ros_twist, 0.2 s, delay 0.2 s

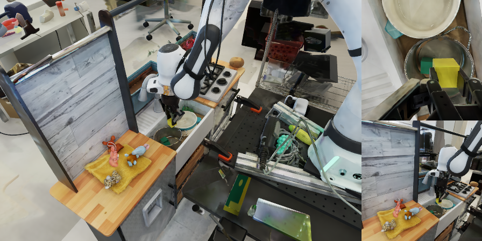R 584 27 157, -1 0 -100, -97 24 1, 29. Camera 103 625 926, 41 -57 -71, -81 -59 0

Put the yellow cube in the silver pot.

twist: {linear: {x: -0.007, y: 0.000, z: -0.117}, angular: {x: 0.01, y: 0.00, z: -0.02}}
gripper: {position: 0.000}
